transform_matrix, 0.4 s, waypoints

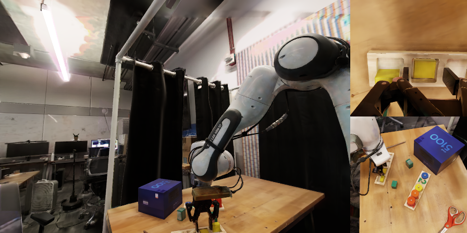R 458 144 26, -1 0 -100, 27 96 0, 49. Camera -74 489 392, 90 -41 14, -40 -91 -4
matrix: -0.964 0.265 -0.008 0.458 0.265 0.964 0.000 0.144 0.008 -0.002 -1.000 0.026; gripper: 0.049

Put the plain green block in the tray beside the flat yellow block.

matrix: -0.966 0.260 -0.001 0.461 0.260 0.966 -0.002 0.139 0.000 -0.002 -1.000 0.050
